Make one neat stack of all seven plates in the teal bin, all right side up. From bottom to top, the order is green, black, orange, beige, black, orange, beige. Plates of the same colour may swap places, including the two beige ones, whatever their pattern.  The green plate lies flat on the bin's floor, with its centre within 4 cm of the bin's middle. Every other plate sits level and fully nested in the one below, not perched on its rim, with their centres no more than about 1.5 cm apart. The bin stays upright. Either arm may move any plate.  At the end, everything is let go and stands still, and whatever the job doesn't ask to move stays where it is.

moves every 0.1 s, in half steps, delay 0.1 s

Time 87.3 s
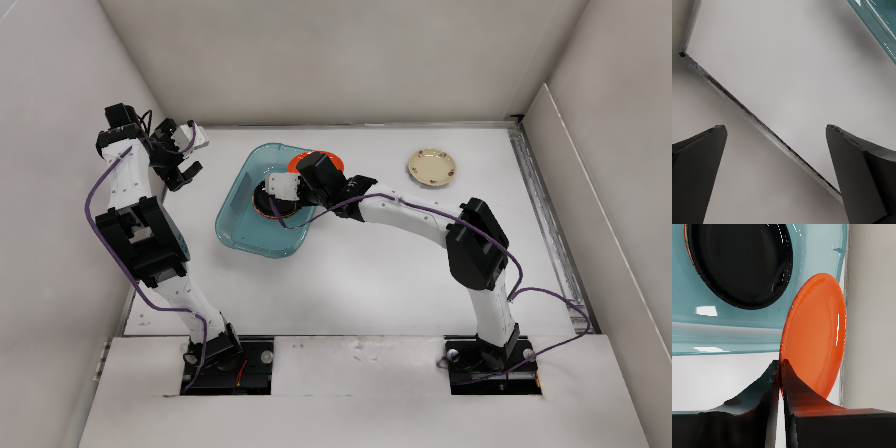C560 R479689388450562560505433574004 L398686404529576559553539424085

R439488499507518502497
R441498492506516500497
R444506495506518497497
R435502500507520499497
R439520496507518499497
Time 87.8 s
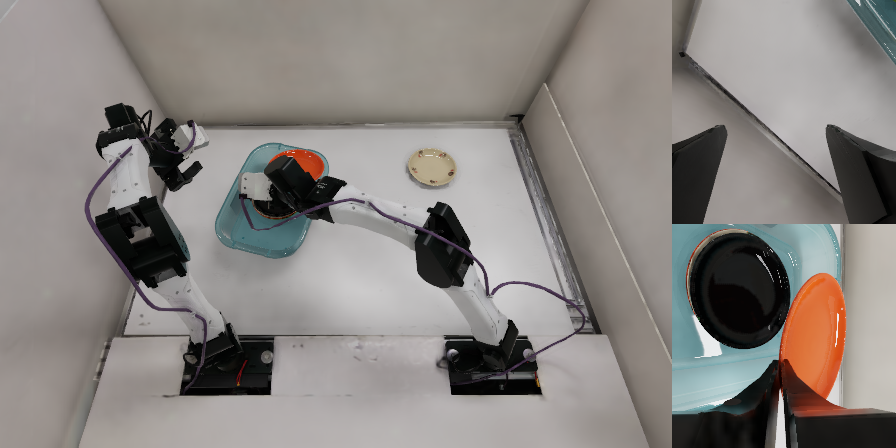C560 R464690389453560564509431572004 L398686404529576559553539424085

R461534487504516499497
R479536486503514497497
R486526491504514499497
R487506498507512502497
R487496495507512505497
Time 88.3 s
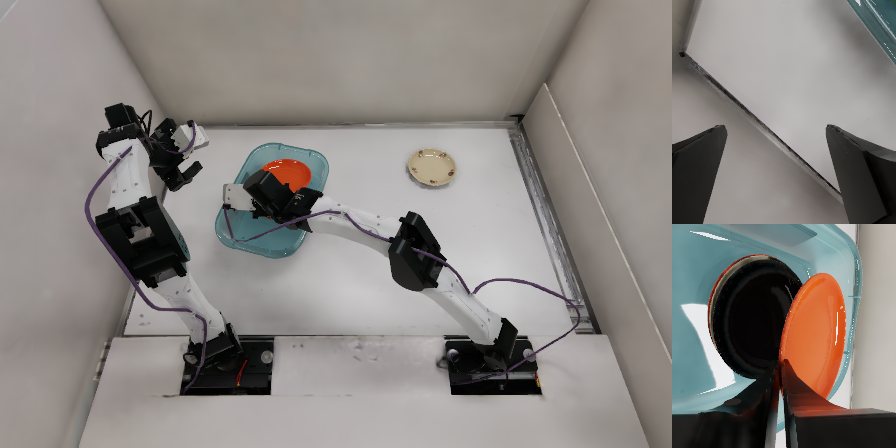C560 R456700388457562565510431572004 L398686404529576559553539424085

R488492492507510505497
R488492492508508506497
R488496492507508505497
R489498494508508506497
R489504494507508505497
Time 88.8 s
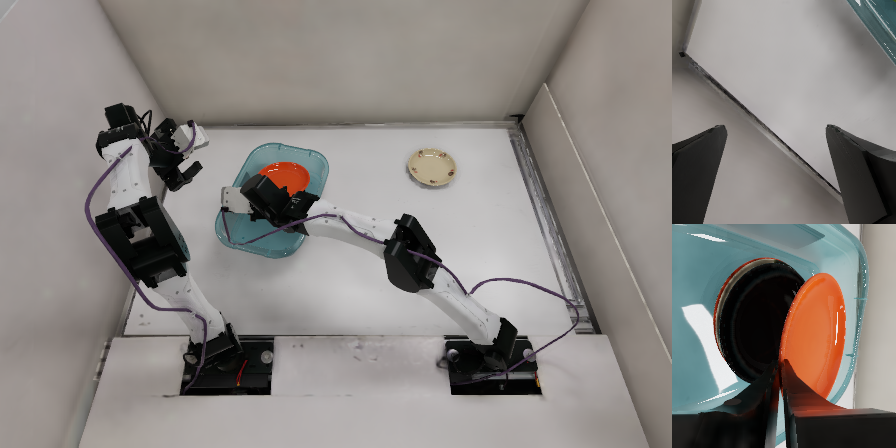C560 R454702388457562566510431571004 L398686404529576559553539424085

R489502494507508505497
R492500494507508505497
R493496493507508505497
R495490494507508505497
R495490494507508505497
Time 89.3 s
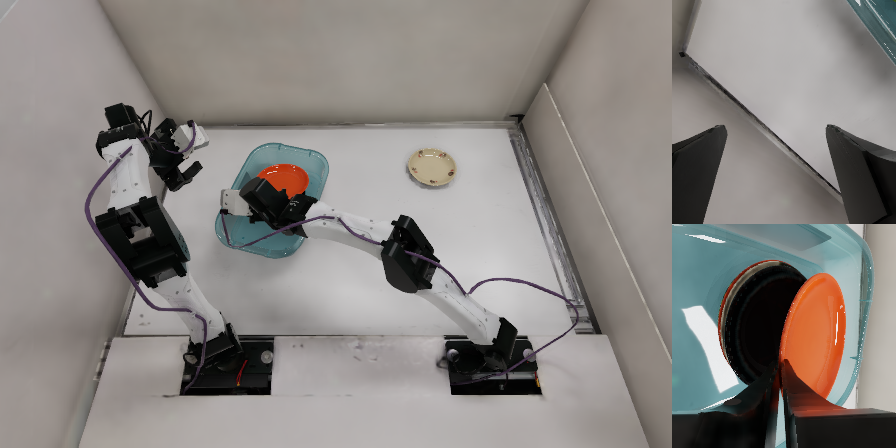C560 R453704388457561566511431571004 L398686404529576559553539424085

R496490493507508505497
R495492494506506503497
R499496496
hold
R506500503
